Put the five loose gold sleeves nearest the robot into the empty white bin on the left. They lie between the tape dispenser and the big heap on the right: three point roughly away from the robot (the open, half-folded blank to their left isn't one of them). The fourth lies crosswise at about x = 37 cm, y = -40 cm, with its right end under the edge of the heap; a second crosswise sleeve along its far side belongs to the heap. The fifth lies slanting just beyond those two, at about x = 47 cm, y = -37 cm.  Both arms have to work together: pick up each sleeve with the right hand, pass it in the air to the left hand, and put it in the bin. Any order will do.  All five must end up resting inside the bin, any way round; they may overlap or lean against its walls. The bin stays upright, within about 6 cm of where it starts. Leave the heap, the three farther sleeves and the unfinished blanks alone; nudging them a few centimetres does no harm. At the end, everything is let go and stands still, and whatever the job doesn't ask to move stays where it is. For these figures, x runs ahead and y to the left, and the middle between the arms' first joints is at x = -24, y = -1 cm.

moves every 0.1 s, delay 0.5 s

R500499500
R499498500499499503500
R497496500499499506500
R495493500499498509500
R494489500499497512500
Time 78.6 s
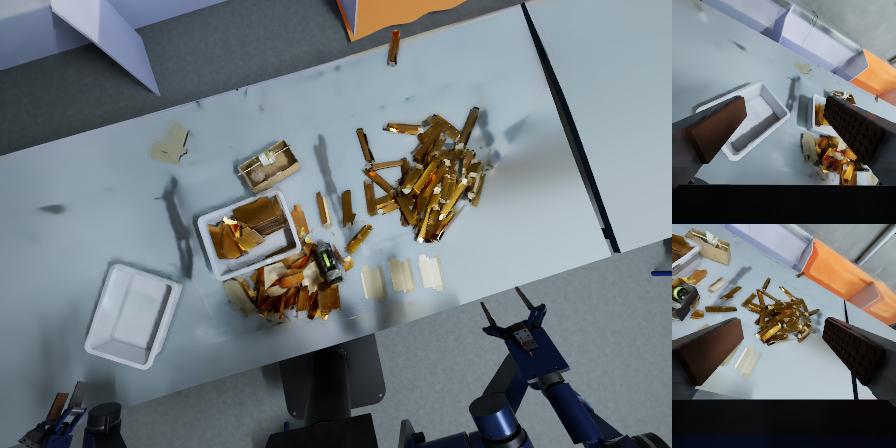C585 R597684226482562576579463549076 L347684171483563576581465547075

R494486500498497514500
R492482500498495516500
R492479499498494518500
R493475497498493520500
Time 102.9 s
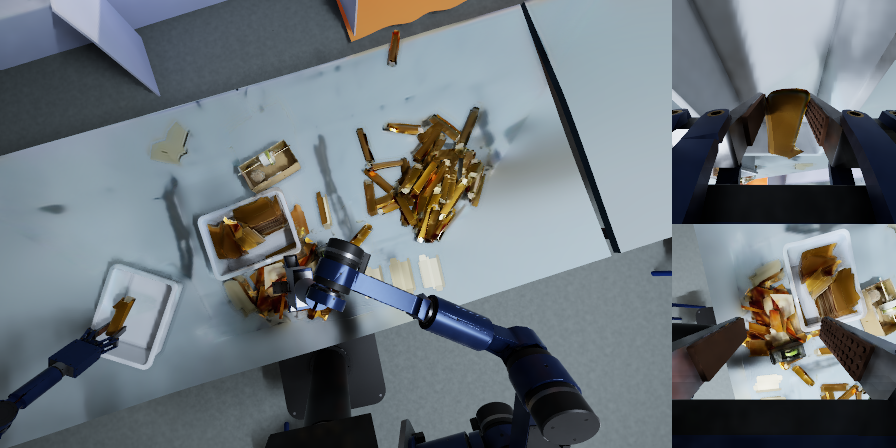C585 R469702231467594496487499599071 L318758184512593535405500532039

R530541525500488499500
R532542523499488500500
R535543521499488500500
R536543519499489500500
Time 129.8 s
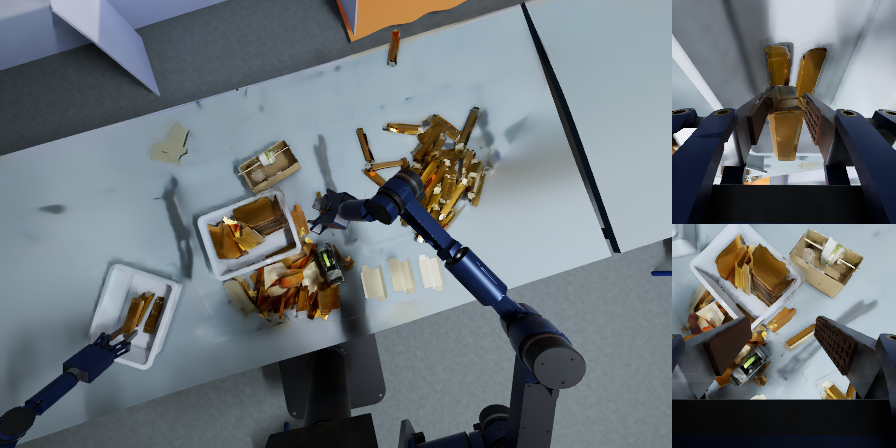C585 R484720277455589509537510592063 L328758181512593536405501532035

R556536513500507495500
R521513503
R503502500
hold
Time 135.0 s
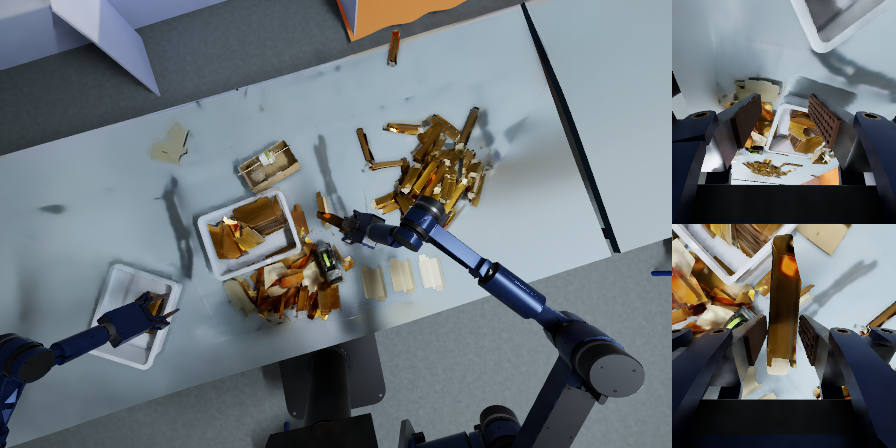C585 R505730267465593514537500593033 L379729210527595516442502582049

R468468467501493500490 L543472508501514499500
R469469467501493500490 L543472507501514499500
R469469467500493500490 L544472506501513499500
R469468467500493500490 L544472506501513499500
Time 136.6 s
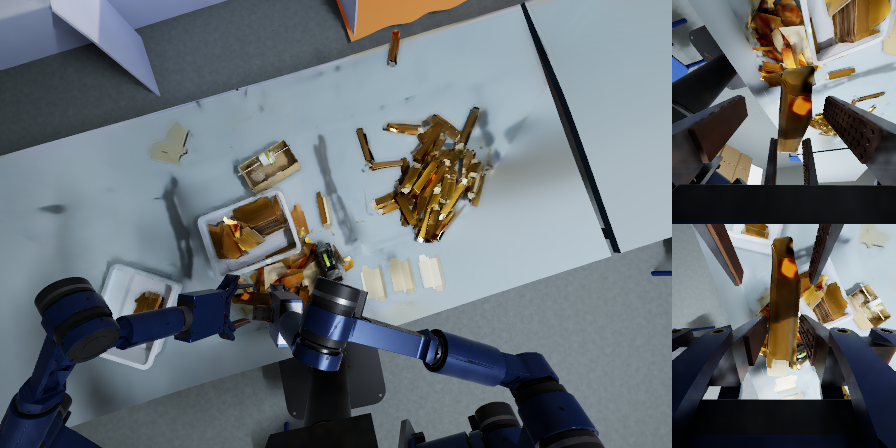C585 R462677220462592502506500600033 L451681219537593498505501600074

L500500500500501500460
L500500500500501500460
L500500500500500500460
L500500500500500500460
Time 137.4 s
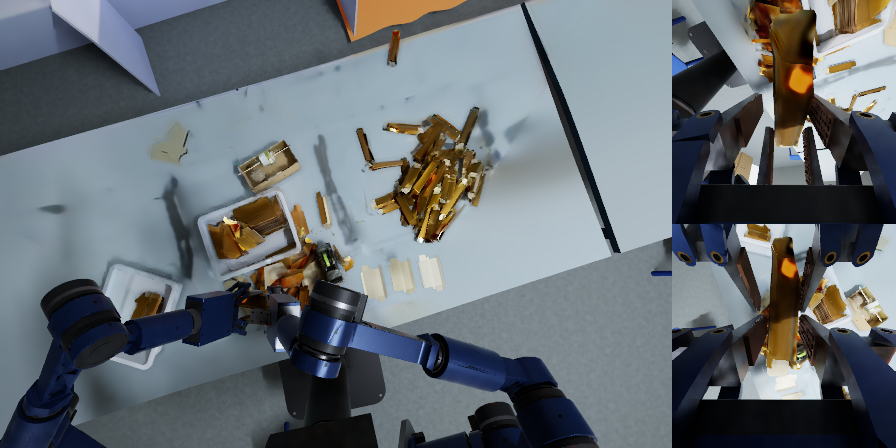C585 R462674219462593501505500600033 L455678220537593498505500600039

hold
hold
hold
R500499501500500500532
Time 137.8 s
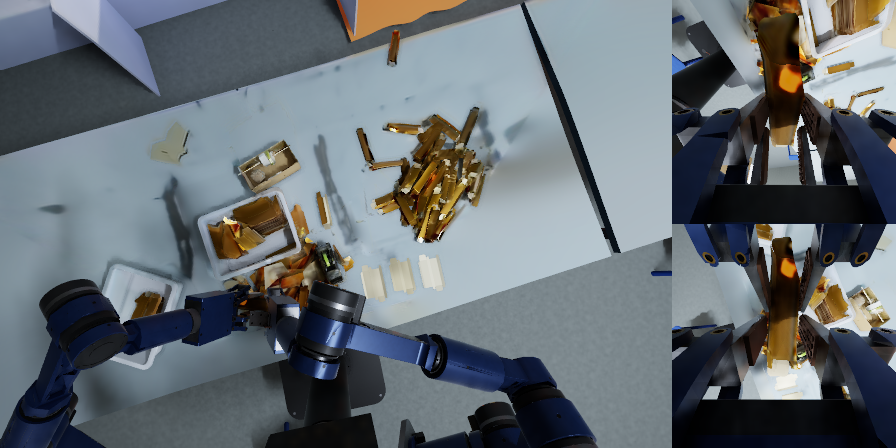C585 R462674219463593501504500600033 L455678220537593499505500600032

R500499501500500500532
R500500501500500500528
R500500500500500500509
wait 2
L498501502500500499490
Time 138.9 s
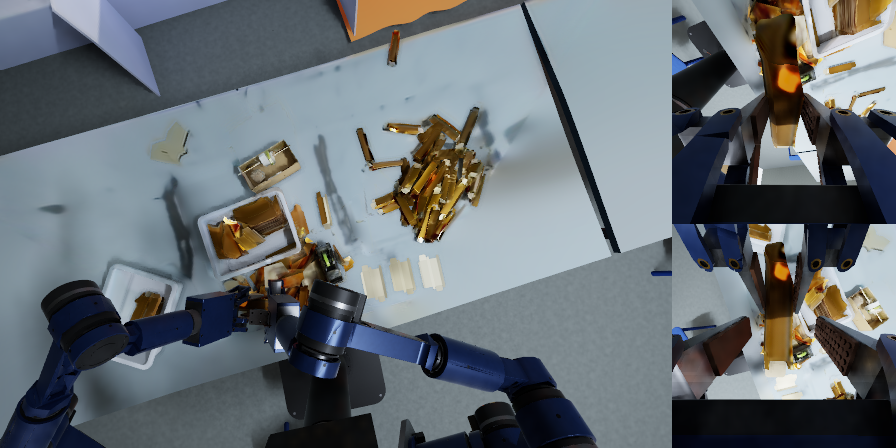C585 R462674219462593501505500600063 L455678219537593498505500600031

L447544518495485492490
L439550514496483492490
L433554508496481492490
L426558501495480494490
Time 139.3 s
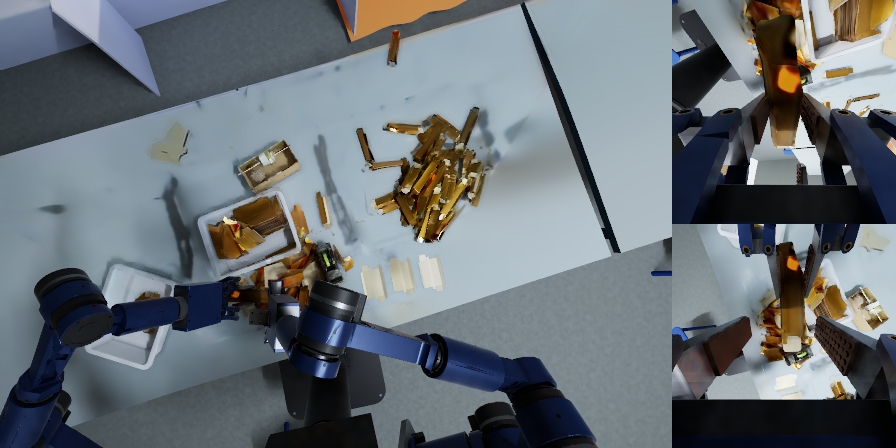C585 R462674219462593501505500600063 L447686224544590499497503600031

L422560493496478496490
L419559484496477498490
L417557474496477500490
L418552466497477502490
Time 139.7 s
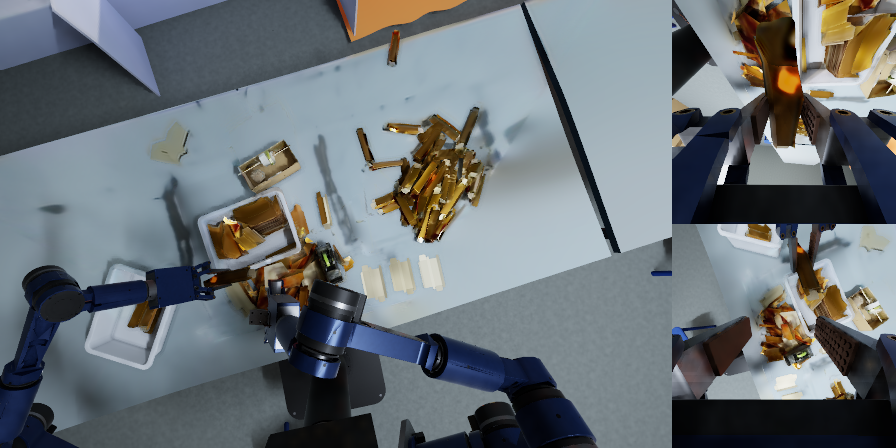C585 R462674219462593501505500600063 L424705232555584506474510596031

L420546458497477504490
L424540453496478506490
L429533449496480507490
L435526448497482508490
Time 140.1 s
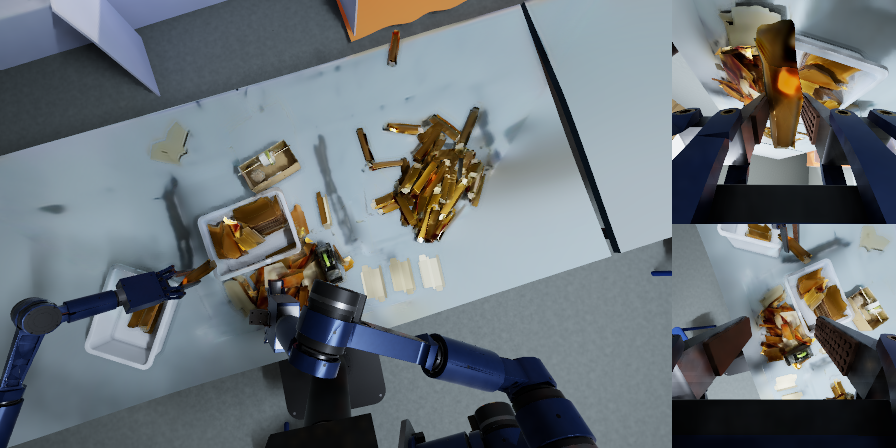C585 R462674219462593501505500600063 L390731228555581520445517582031

L442520450497484509490
L451514453496487509490
L459508458497489508490
L468504467498491507490
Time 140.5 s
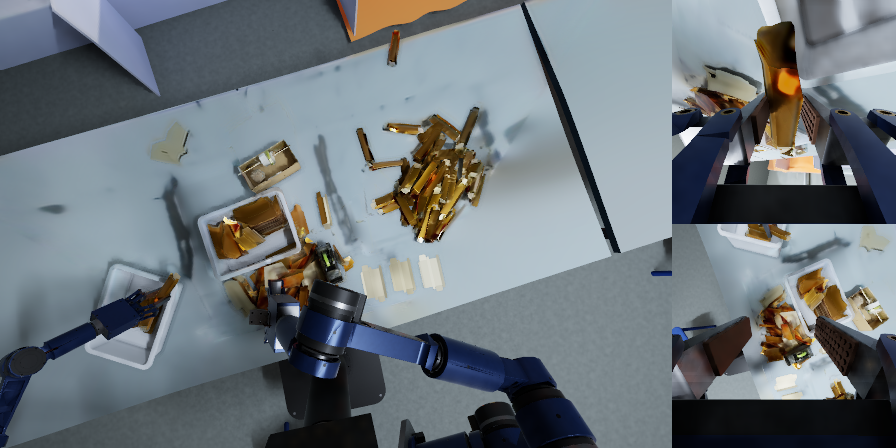C585 R462674219462593501505500600063 L357749210540585533420515559031

L478503475498493505490
L488501486499496503490
L496500495
hold
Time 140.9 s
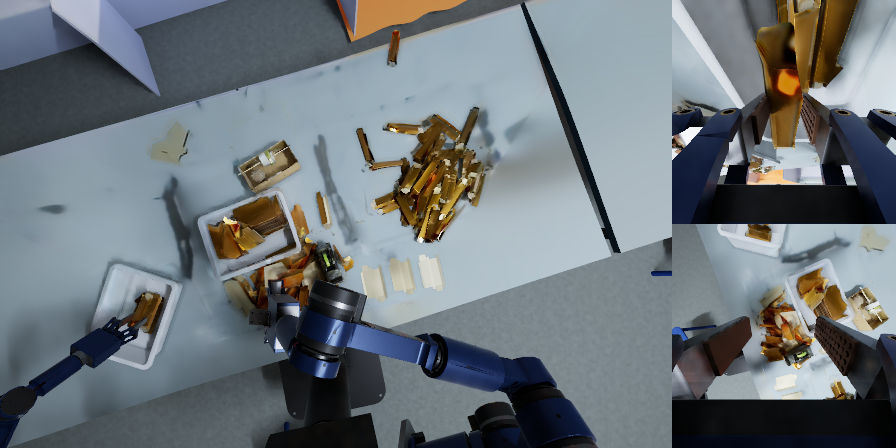C585 R462674219462593501505500600063 L334757190521591536408506539031

hold
hold
hold
R501501501500501500500
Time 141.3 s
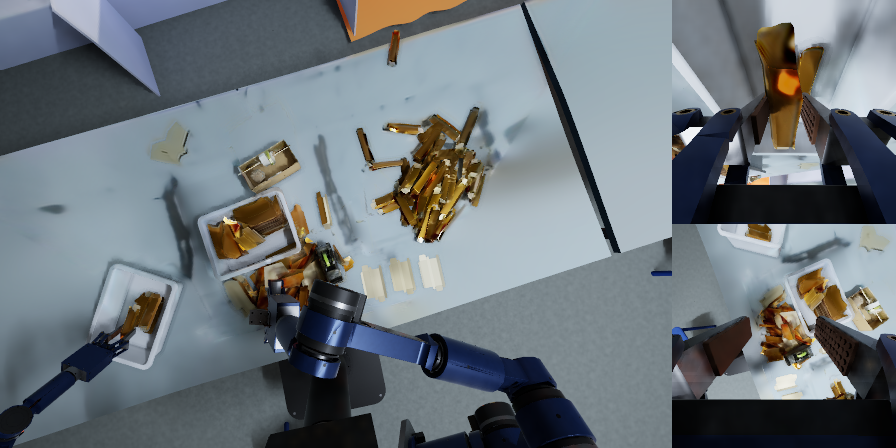C585 R462674219462593501505500600063 L327758181512593535405501531031

R502503505499504500500
R503506511497507500500
R504510516496510500500
R506514520495514500500
R508517524493517499500
R511520528492519499500
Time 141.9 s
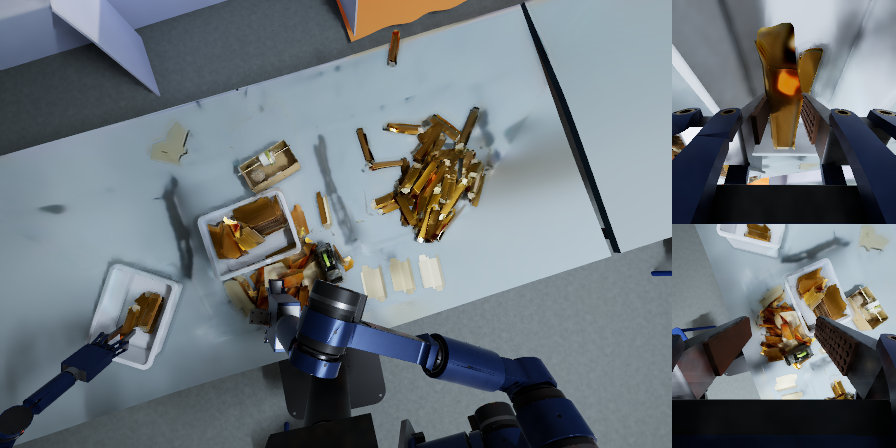C585 R462674220462593502505500600063 L326758181512593535405501531031

R513524531492522499500
R515527533492524499500
R518530534491525499500
R522534536490527498500
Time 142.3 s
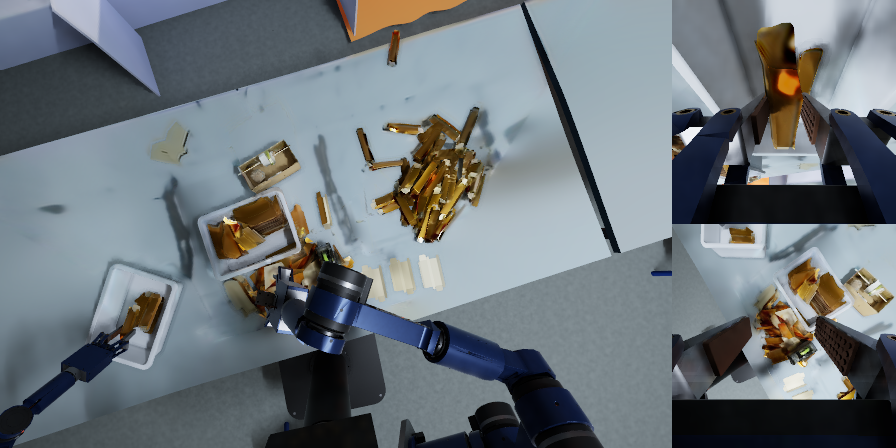C585 R464678227463593502525507597063 L326758181512593535405501531031

R525537537490529498500
R527539536490530498500
R531542536490531497500
R534544534491532497500
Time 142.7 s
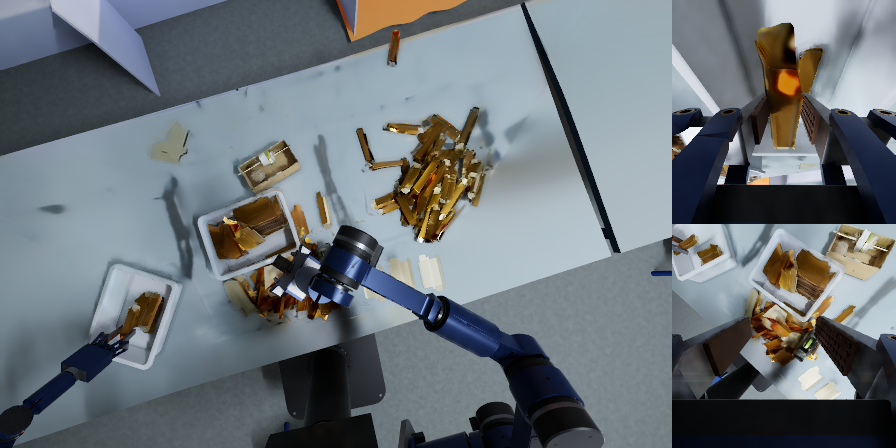C585 R470689241465594503557518580063 L326758181512593535405501531031

R537546532491532497500
R539546530491531496500
R541546528492531495500
R543546525493531495500
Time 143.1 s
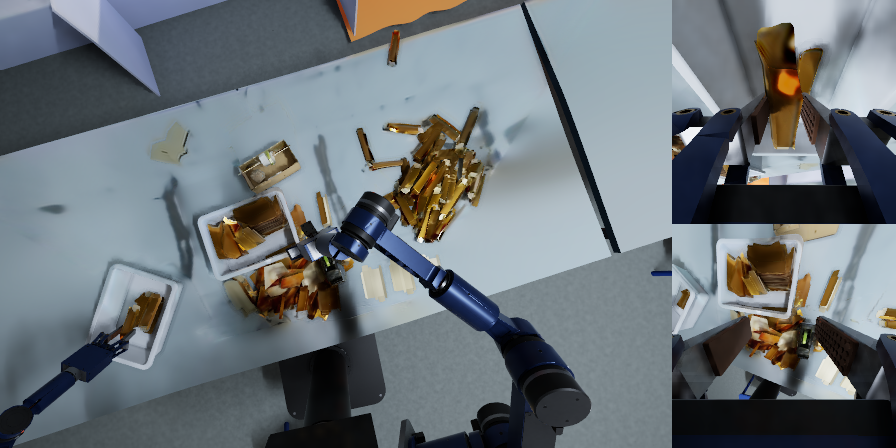C585 R479703255469595503584526548063 L326758181512593535405501531031

R544546522493531496500
R545545518494529496500
R546543515495528495500
R545540512495527494500
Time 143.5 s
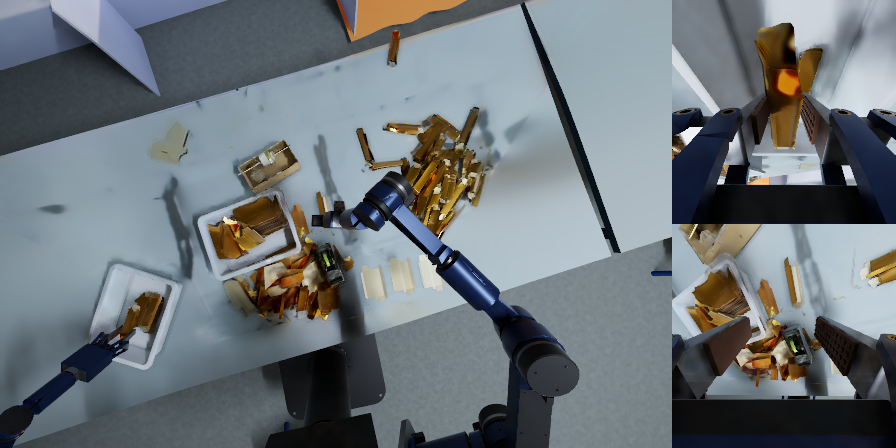C585 R497725271477597504597523491063 L326758181512593535405501531031

R542537510496524495500
R539533508497522496500
R537530505497520495500
R533526504498517495500
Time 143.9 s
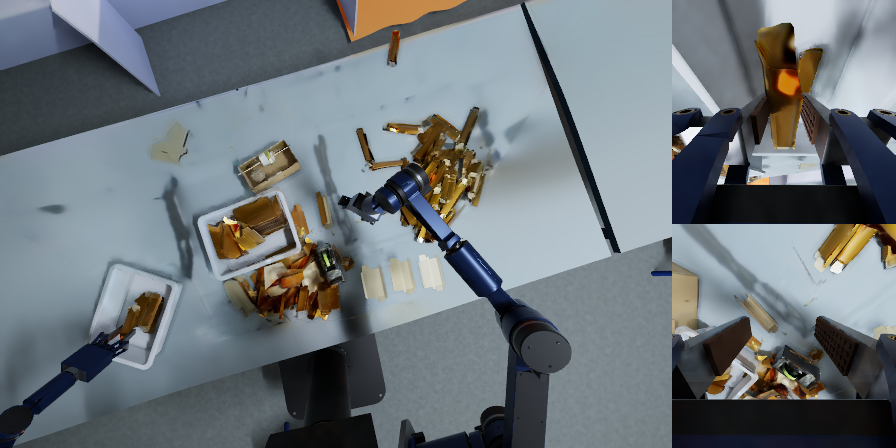C585 R516745281485599503583514446063 L326758181512593535405501531031

R528521502499514497500
R522517501499511498500
R516512501499508498500
R509507500499504498500
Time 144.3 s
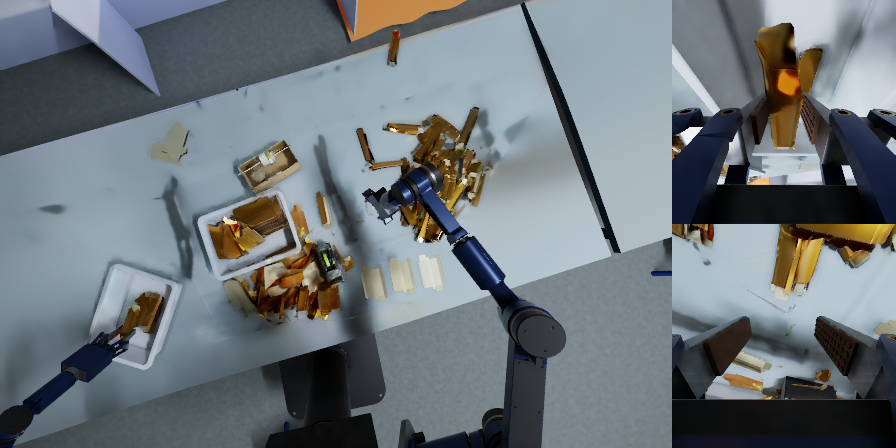C585 R534760285494600502558505419063 L326758181512593535405501531031

R503502500
hold
hold
hold
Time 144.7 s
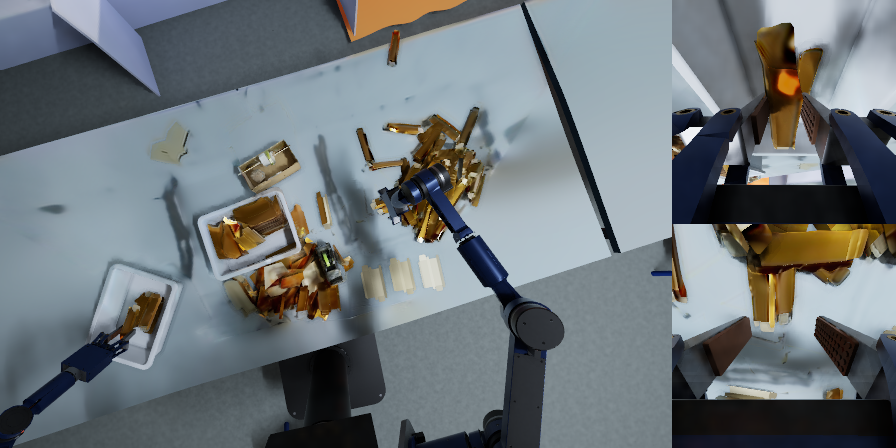C585 R545768286499600500540501408063 L326758181512593535405501531031

hold
R500505500500500500485 L499506500499500500490
R500510500501500500485 L499512499498500501490
R500512499500500500490 L501514499498501501490
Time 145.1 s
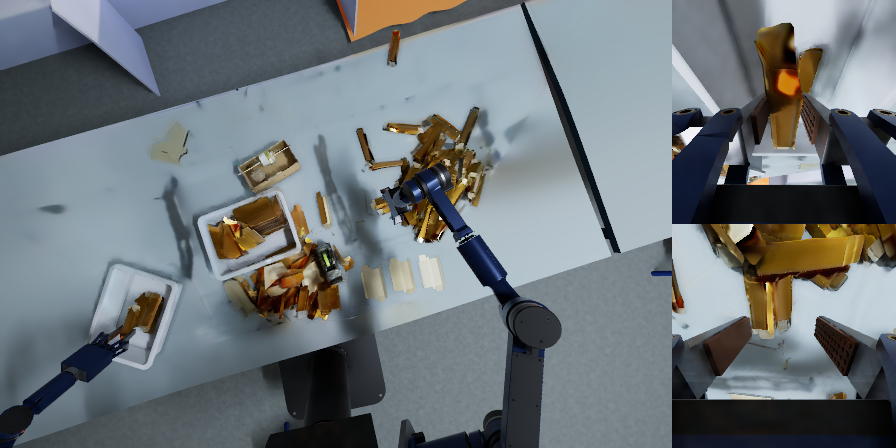C585 R547769287500600500538500407063 L326758181512593535405501531031

R501511499 L501513500498501500490
R500511500 L500513500497500500490
R500511500 L500514500
R500510499 L501514500498501501490
R500509499 L501513499
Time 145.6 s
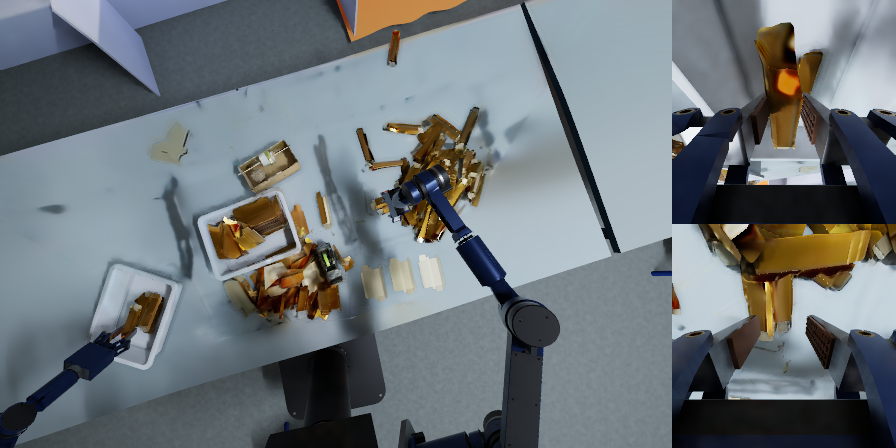C585 R547771287500600501538501407048 L326760181511593534405500531031

R500510500 L501512501498500501490
R500510500 L500514499
R500510499 L500514500498501501490
R500507500 L501509499
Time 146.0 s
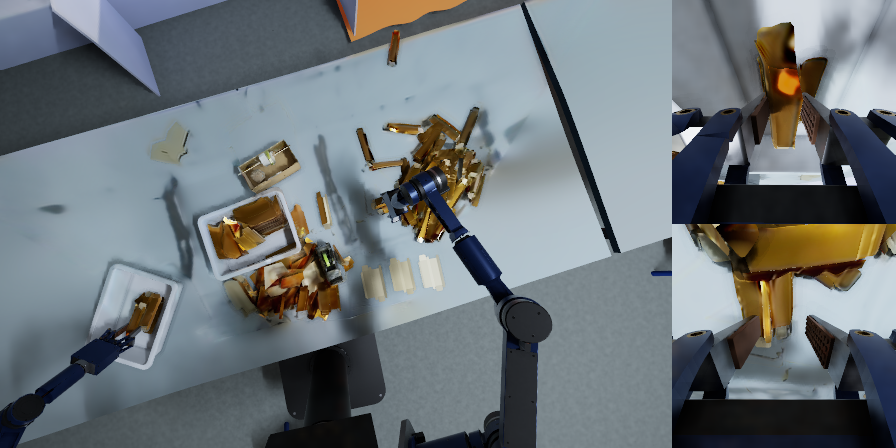C585 R547777287500600500538500407047 L326767181511595531405501531031

R500505500 L501505501
R500506500 L500505500
R500504500501500500460 L500503500499500500521
R500501500501500500460 L500501500499500500521
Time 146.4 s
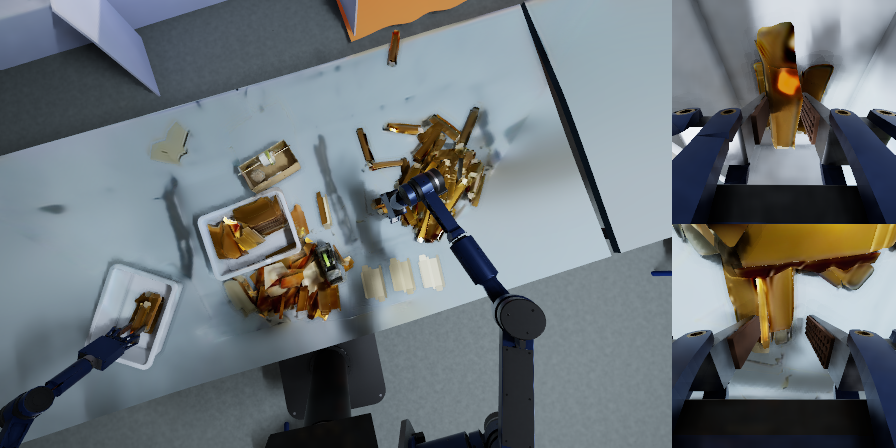C585 R547781286500600500537500407047 L326773181509596528405500531031

R501499500500500500466 L501500501500500500519
R500500500500500500472 L501500500500500500506
R500500500500500500472
R500500500500500500472
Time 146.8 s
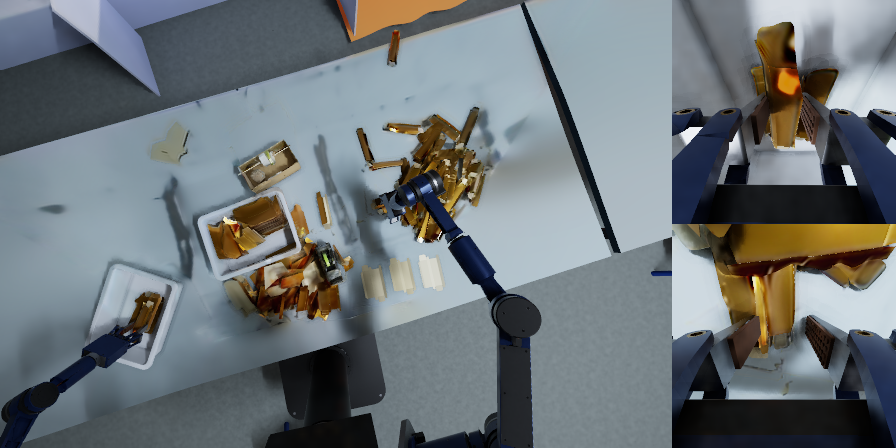C585 R547783287500600501538501407041 L326775181509596526405500531031

R500501499
R501499500 L500498500
R501496500 L500496500
R500497500 L500493501
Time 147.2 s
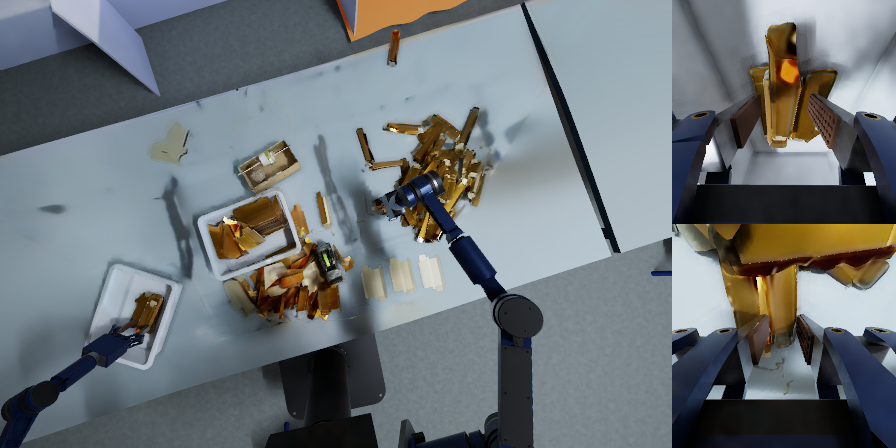C585 R547783287500600501538501407029 L326775181509596526405500531049

R500498500 L500491501
R495498498 L501490503
R489499496 L501489505
R487499495 L502489506
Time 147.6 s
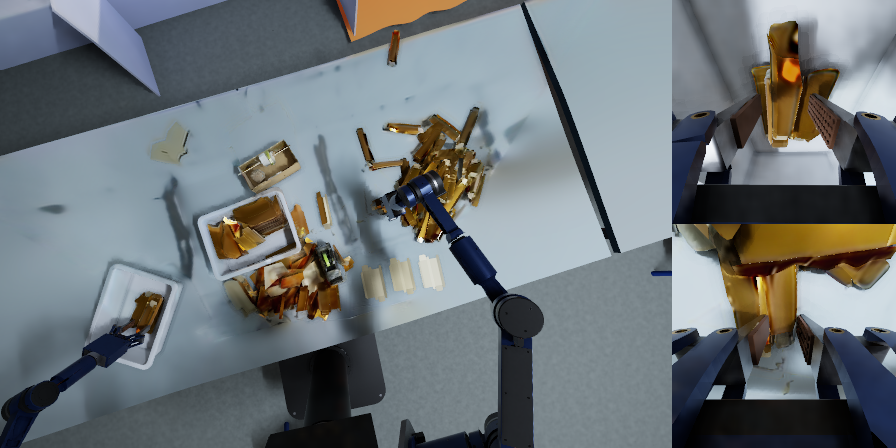C585 R547783287500600501538501407029 L326775181509596526405500532049

R489499495 L502491506
R490499496 L502491507
R488500496 L502491508
R487500495 L503491509
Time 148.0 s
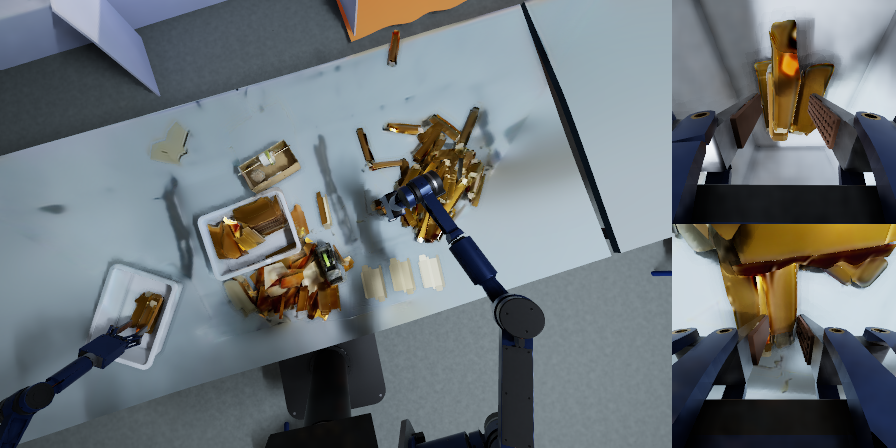C585 R546782286500600501537501407029 L326771182509596526405501531049

R487499494 L503490509
R487498495 L503490510
R487498495 L503491510
R485493494 L504489513
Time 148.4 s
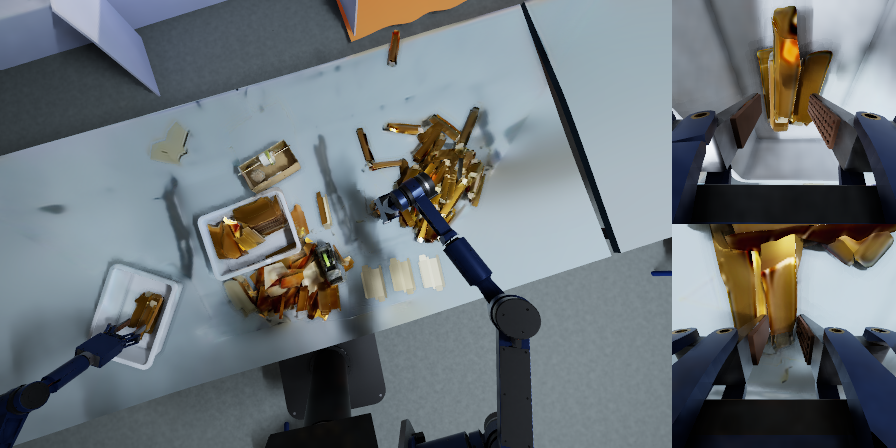C585 R541782284500600501538501407029 L327767184509596526405501531049

R484488494 L505486516
R488484495500497500490 L509485521500502500500
R493482496500495501490 L512484523
R493481494501492501490 L515484523501505500500
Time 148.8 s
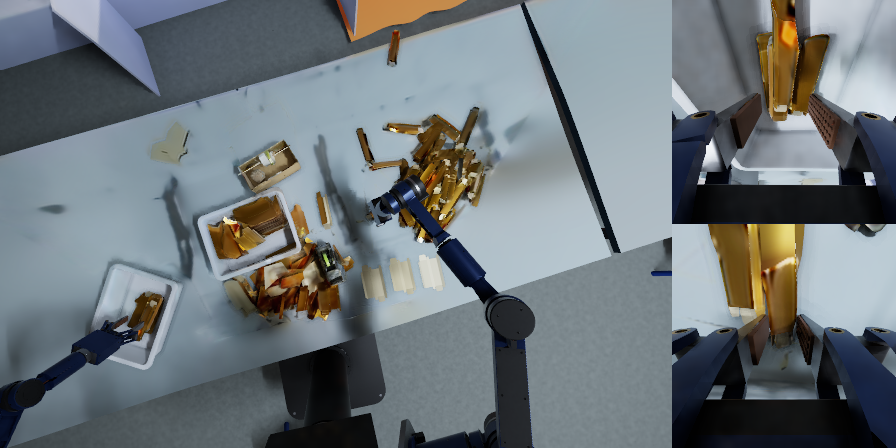C585 R535782281500600501538501407029 L328763188509596526405500531049

R491481492502488500490 L517484521501507501500
R487480489503485500490 L519484518500507501500
R485480487503483501490 L521484517499509501500
R486481487502482501490 L522485515500509501500
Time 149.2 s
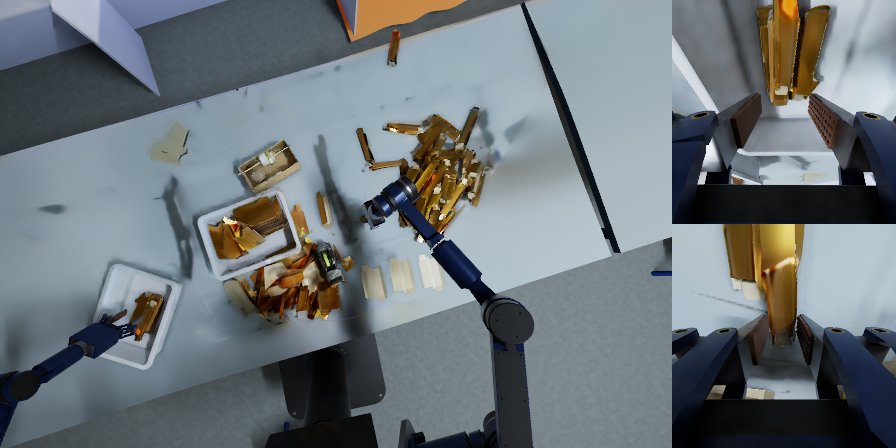C585 R529777279500600501540501408029 L331757195509596525405501532049

R486481486502482500490 L523484514500509501500
R485481486503483500490 L523484512499509501500
R485481487503483501490 L524484512500509501500
R485480487502482501490 L524484511500509501500
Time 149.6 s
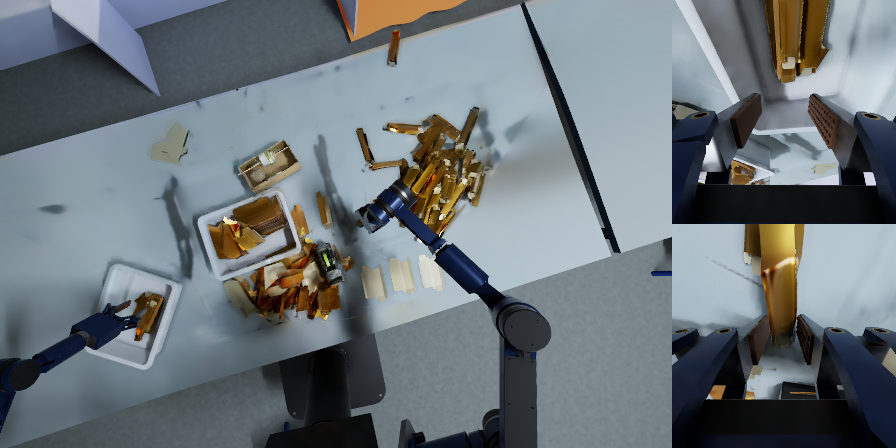C585 R524768274499600503558503418029 L338751203510597523409500542049

R484480486502482500490 L524485510500509500500
R484481486503482500490 L525485509500510500500
R485481486503482501490 L525485508499509501500
R485481486503483501490 L525484508500509501500
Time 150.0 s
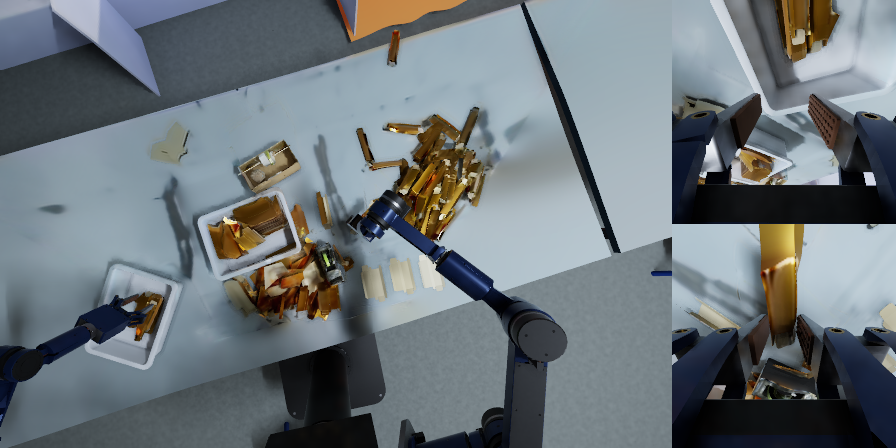C585 R518760267497600506578506438029 L348744208512597521416499554049

R485481487503483500490 L525484508500509501500
R484480486502482500490 L525484507499509501500
R484480486502482501490 L526485506500510501500
R485481486503482501490 L525485505500509501500
